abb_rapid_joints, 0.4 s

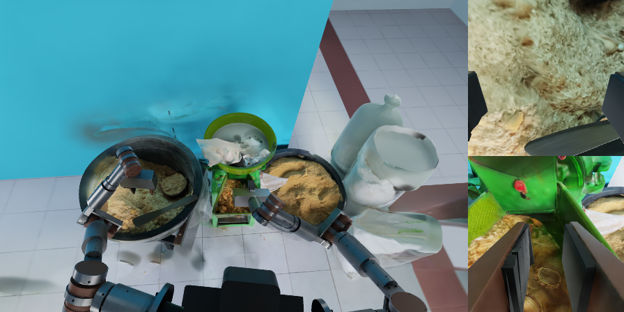R joints -36 96 42 -98 -1 105 56, 496 0 671, 75 15 -65, 13 -99 -9, 19. L joints -126 -59 110 -115 -54 131 -54, 461 452 622, 0 1 -100, 2 -100 -1, 72. Camera -90 40 1741, 57 3 -82, 9 -100 3
T_ROB_R: MoveAbsJ [-36.2,96.1,41.9,-98.2,-0.7,104.7,56.3], vmax, fine, tool0;
T_ROB_R: g_MoveTo 18.7;
T_ROB_L: MoveAbsJ [-126.4,-58.9,109.8,-114.8,-54.1,130.9,-54.3], vmax, fine, tool0;
T_ROB_L: g_MoveTo 72.0;

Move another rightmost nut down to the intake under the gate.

T_ROB_R: MoveAbsJ [-35.5,90.7,45.0,-101.2,11.5,101.6,45.6], vmax, fine, tool0;
T_ROB_R: g_MoveTo 16.6;
